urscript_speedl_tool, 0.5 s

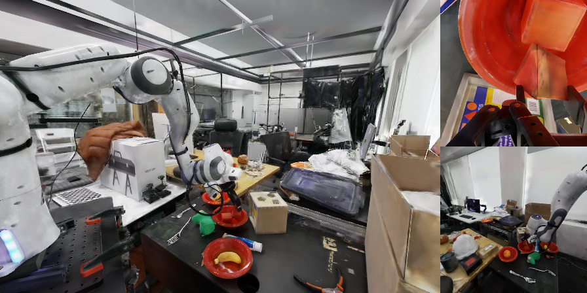R 84 470 788, 36 93 9, -30 3 95, 44. Camera 558, 0 20 98, 100 0 0

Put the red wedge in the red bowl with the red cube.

speedl(in_tool([0.006, 0.001, 0.015, 0.01, 0.00, 0.00]), a=5)
rq_move(241)
